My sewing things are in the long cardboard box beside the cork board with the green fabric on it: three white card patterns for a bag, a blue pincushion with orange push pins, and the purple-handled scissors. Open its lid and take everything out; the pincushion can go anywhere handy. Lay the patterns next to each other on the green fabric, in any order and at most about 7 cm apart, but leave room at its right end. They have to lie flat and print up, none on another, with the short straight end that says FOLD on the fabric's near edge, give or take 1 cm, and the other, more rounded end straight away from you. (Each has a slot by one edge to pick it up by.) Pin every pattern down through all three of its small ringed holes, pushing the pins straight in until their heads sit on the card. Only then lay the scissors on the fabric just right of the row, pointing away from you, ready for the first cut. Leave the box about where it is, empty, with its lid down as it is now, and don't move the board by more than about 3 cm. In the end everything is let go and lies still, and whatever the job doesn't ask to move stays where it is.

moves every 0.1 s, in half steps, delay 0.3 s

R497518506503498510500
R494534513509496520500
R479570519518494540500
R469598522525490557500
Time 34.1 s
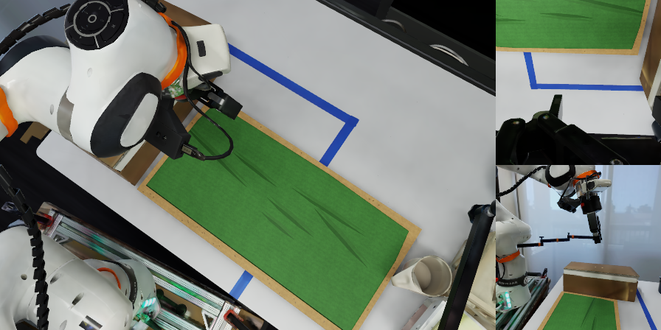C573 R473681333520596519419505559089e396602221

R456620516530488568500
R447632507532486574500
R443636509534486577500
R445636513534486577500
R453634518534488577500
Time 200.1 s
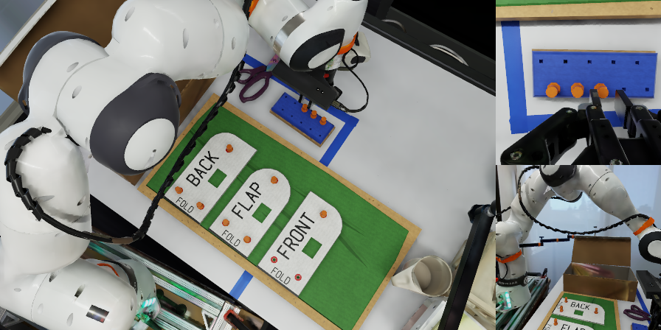C573 R519749360486598484421499561022e447623307

R503514501
R503520501
R503524501
R504524502
R504524502
R503522505
R504520507
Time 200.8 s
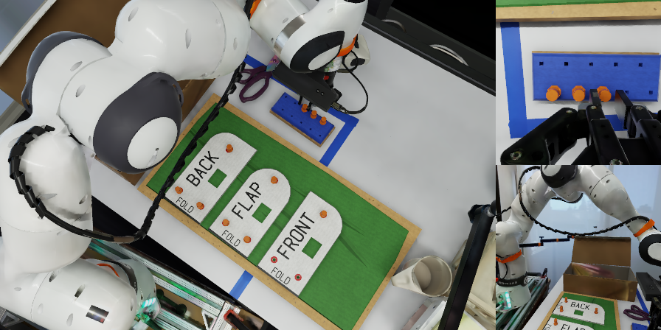C573 R519751359486597482421499561022e447624307

R505514509504500495500
R505510509504500495500
R505506509504500495500
R505506509505500497500
R505506509505500497500
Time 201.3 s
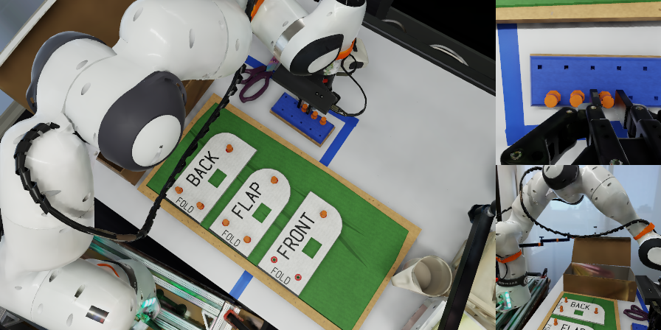C573 R518754359485597481420500561022e448626308

R503506505
R499504503
hold
hold
R496500498
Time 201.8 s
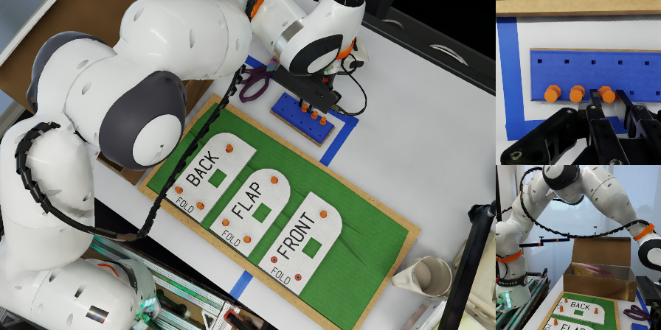C573 R519754360487598483420500561022e448626308

R498500497
hold
hold
R499496498
R499496498
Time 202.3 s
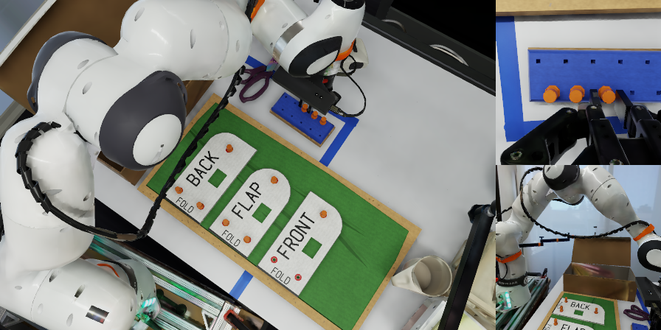C573 R519755360487598483421500561022e448626308

R497496499
R497496499
R497496499
R497496499
R497496499
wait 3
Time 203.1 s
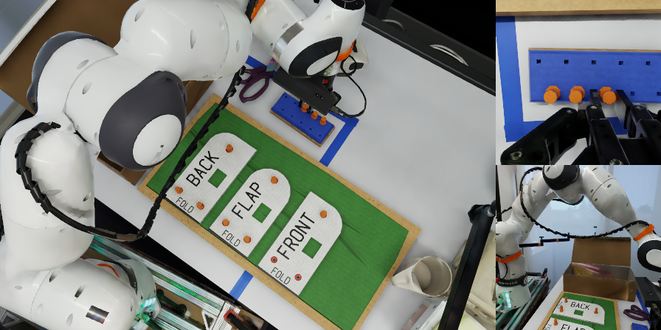C573 R519755360487598483420499561022e448626308

hold
hold
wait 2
R503502501499500498479
R500504500499500498479
R498486497499500498482
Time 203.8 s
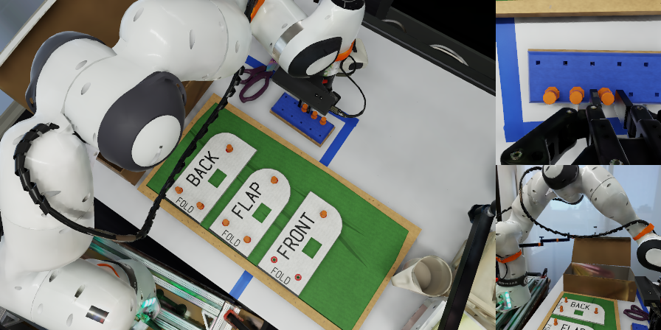C573 R519754360487598484420499561022e448625308

R494470494499500498489
R493444483499500498489
R491420473497500499489
R484424424
R474434377
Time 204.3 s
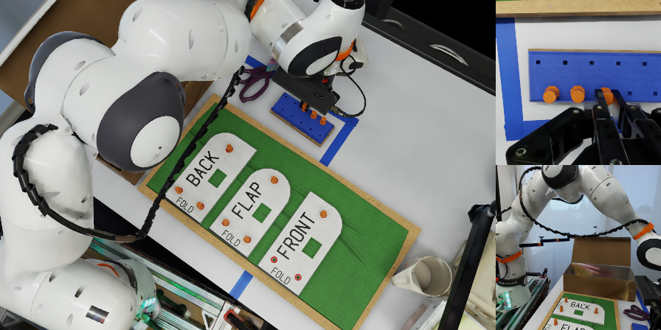C573 R519753360487598484421499561012e447624307

R462458331
R454476310
R449486301
R445490301
R442488305
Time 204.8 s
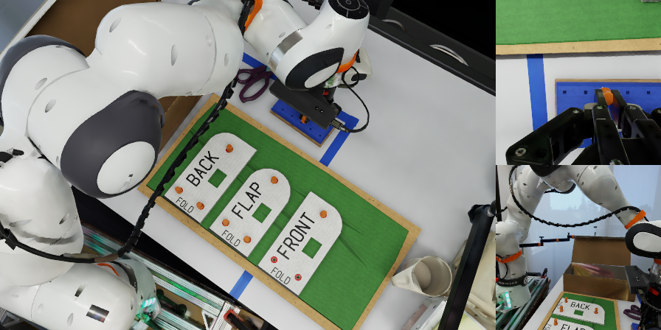C573 R517743345486598484421499561012e443614297

R443486310
R445484313
R448484316506498499490
R455484323506498499490
R459486330508500498490
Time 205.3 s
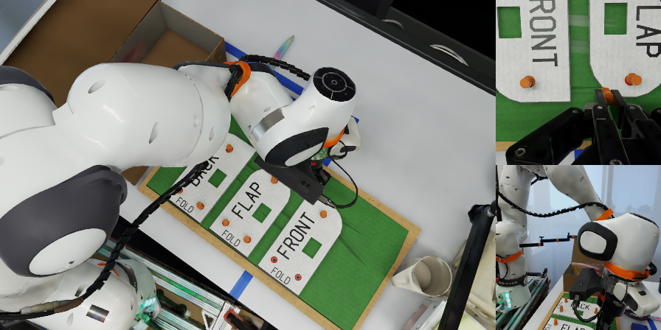C573 R510743307486597481421501561012e439602278

R471502367508500498490
R480520401508500498490
R490536441
R501546465
R507542480
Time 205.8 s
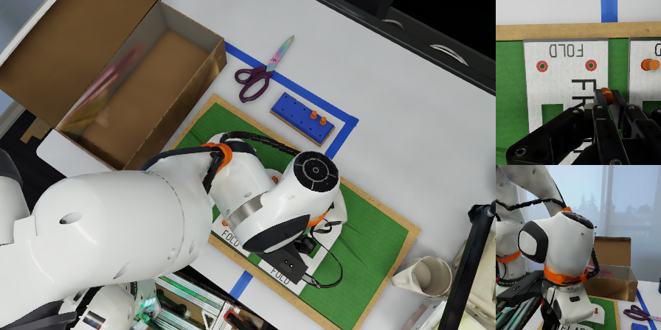C573 R501744276486597482421499561012e434596256

R512536484
R517522486495500498490
R519512489
R519504494
R520500495
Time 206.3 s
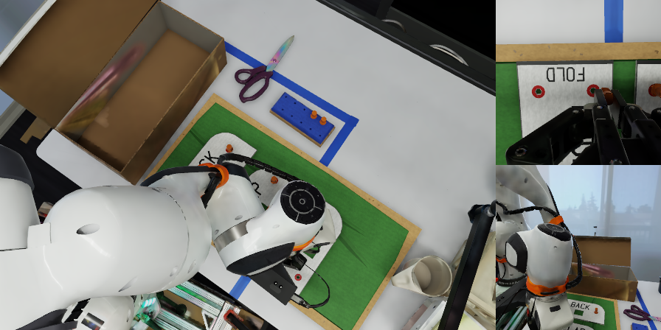C573 R498751271486598485420498560012e435596256

R521498497
R521498497
R520498495
R518498495
R510500494
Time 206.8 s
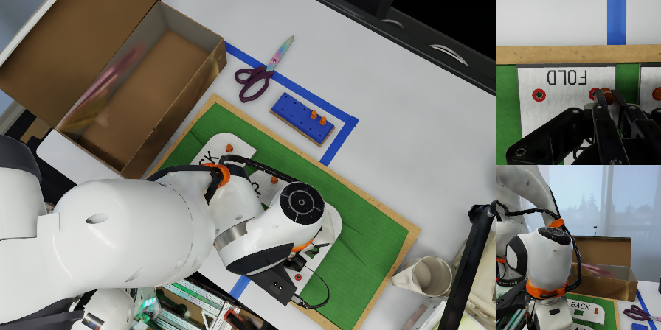C573 R498752270486598485420498560012e436597259

R504500495
hold
hold
hold
hold
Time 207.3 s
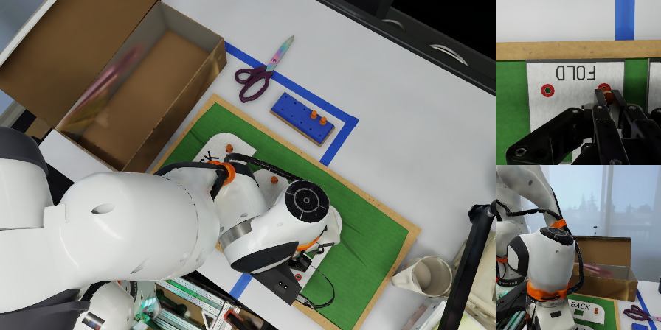C573 R500752270487598483420500560012e437597260

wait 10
R497500502
hold
R497504502
R498508501
R498514501
R500518500
R502524499
R503530498
R505534497
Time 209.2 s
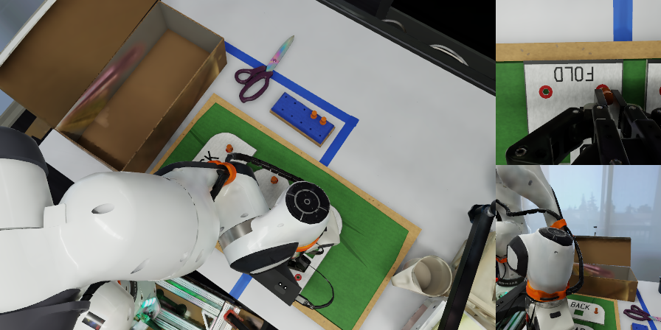C573 R500752270486598484420498561012e437597261

R509536495495500496490
R510532494495500496490
R510526494495498496490
R512520493497498495490
R512516493497498495490
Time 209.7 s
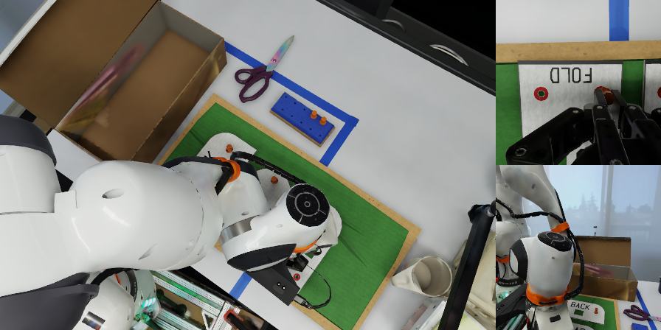C573 R499754271485598485421497561012e438598263

R512514493497500495490
R512514493497500495490
R512512493
R512514493
R505506497497500495514
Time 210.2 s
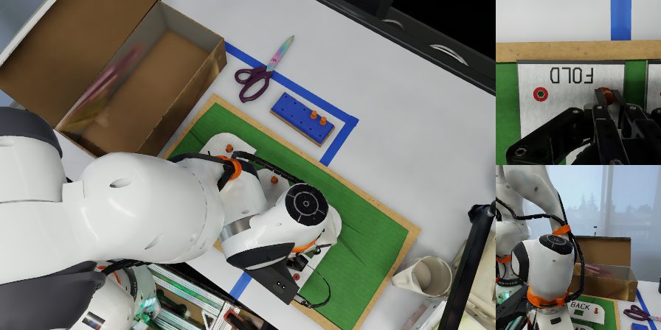C573 R499756271485598485420497561012e439598265

R500500500497500495510
R495480498497500495510
R490462499
R497438523
R502418545
R524426595
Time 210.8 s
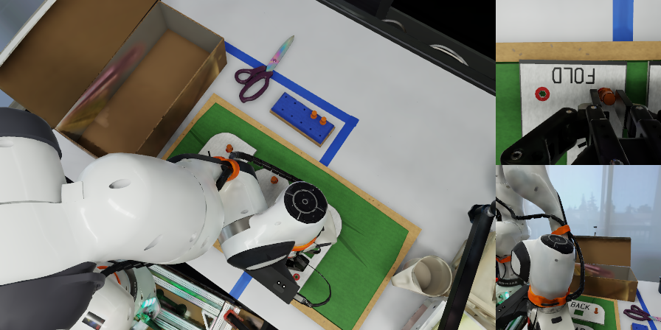C573 R499755270486598483420499560022e439598264

R543442632
R553466663
R558488676493502499500
R563506676488502500500
R570516672487502501500
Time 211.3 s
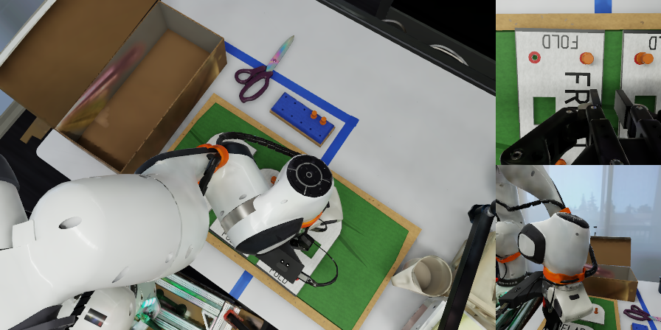C573 R502743284487598487420497560022e434596257

R573522670487502501500
R574522672487502501500
R574522672488502500500
R574522674488502500500
R567528659488504500500
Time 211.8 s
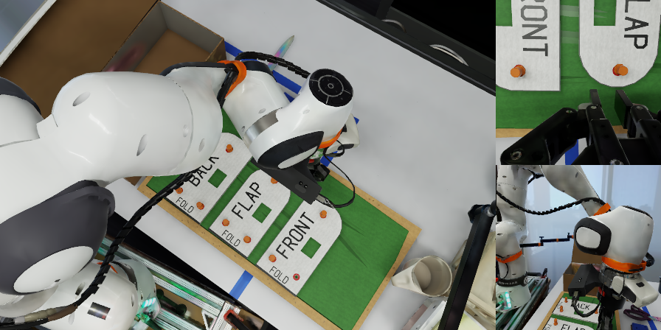C573 R511740318487599488420497560022e438602278

R563536644489504501500
R551548607491504500500e552590583
R542558575491504500500e550580564
R530556541492506502500
R521548520492506502500
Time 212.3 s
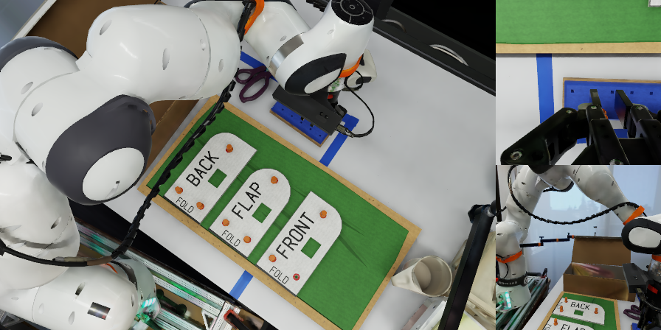C573 R520740348488598487419498559022e443613298

R512536509495506503500
R506526506497506502500
R503520505497506502500
R500518504497506502500
R499518503497506502500
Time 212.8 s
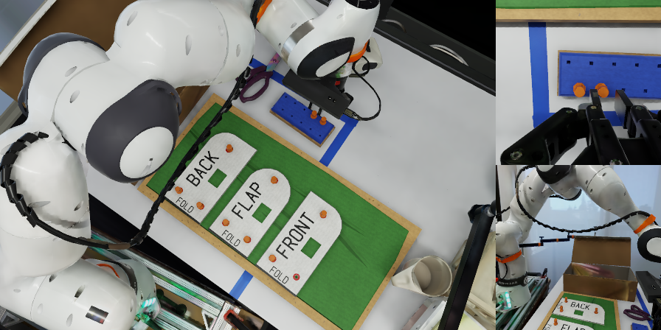C573 R525746355488598485419500559022e447621304

R499518503497506502500
R500518500
R503514501
R503508501
hold
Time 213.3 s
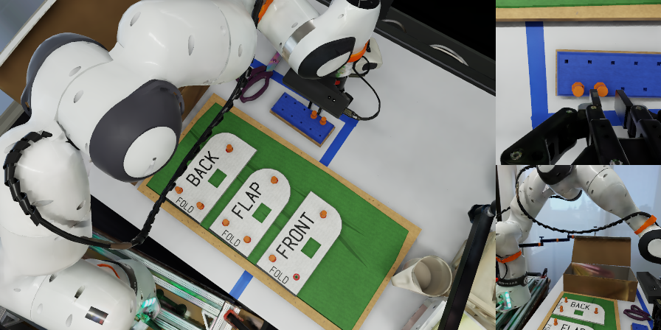C573 R524747356487598485420499560022e448622305

hold
R499494498
R499496498
R498496497
R498496497
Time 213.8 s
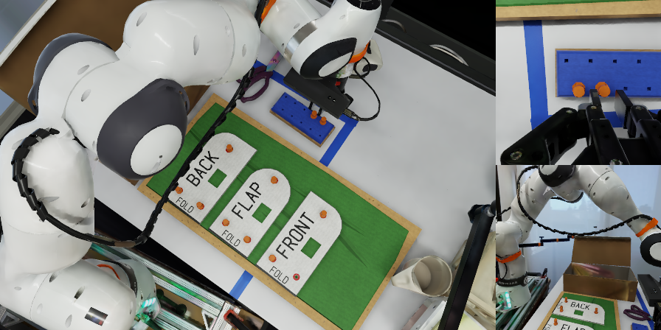C573 R525749356487598484421500561022e449624306

R498496497
R498496497
R498496497
R498496497
R498496497
R498496497
R498498497
R498498497
R498500497
R498500497
R498502497
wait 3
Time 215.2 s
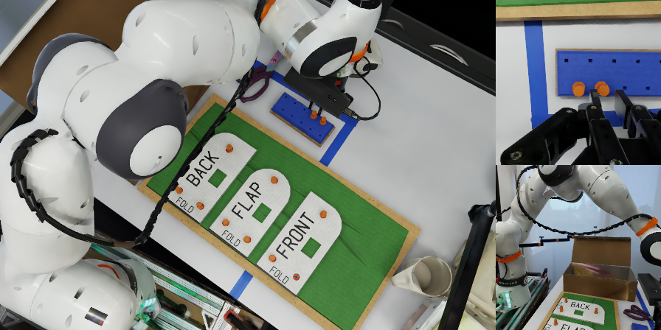C573 R525748356487598484421500561022e449623305

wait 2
R501508502
R503516501
R503522501
R504526502
R505528504
R507532508
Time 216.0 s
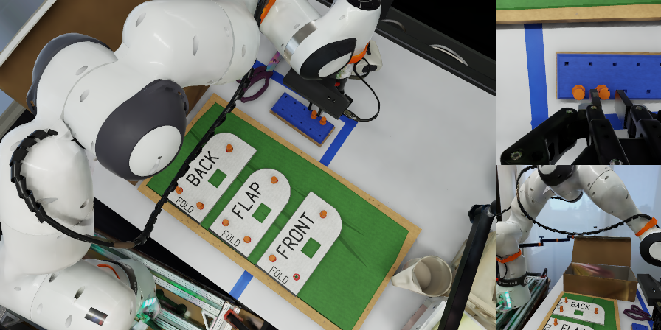C573 R524749355486598483421500561022e449623305

R508534509
R508534509
R509528508
R510522510
R510518510
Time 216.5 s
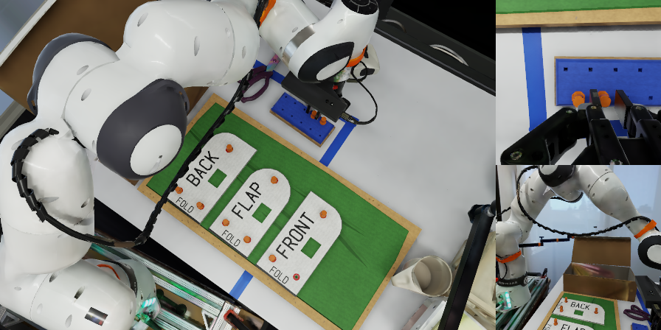C573 R523751354486597483421500561022e449624306

R510516510
R510516510
R508516509
R507512508
R504508507
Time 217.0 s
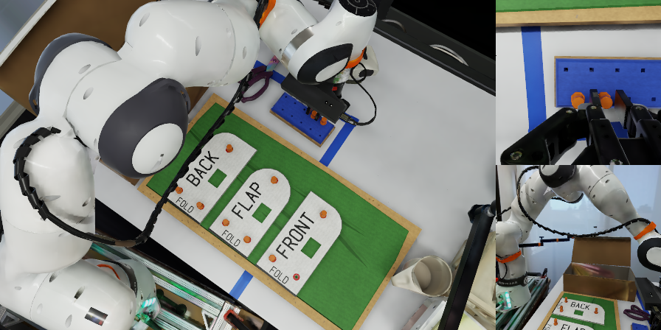C573 R524752354487598482421500561022e449624306

R504502507
R504498507
R503496505
hold
hold
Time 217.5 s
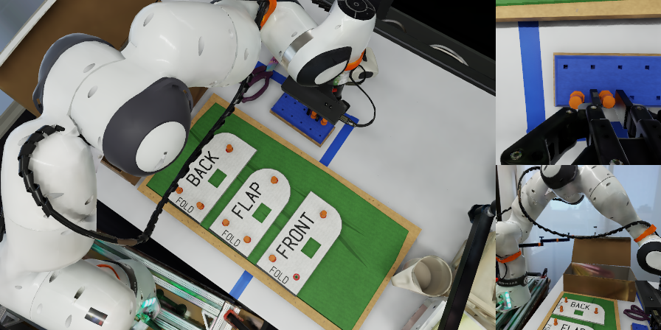C573 R524755355487598483421500561022e450626307

hold
hold
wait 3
R499500498498500501479
R499500498498500501479
R496486498498500501482
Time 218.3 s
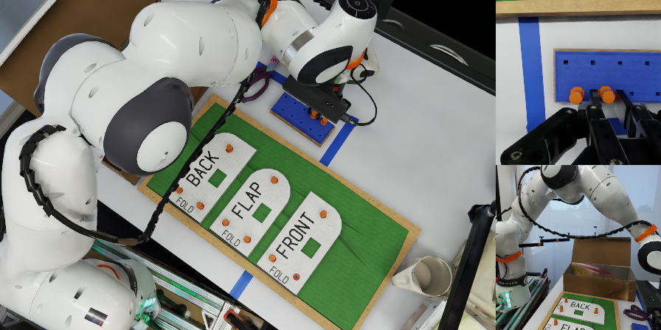C573 R525754356488598484421500561022e450626307

R494470494498500501489
R494446485500500500489
R493424476500500500489
R490420434
R485424393
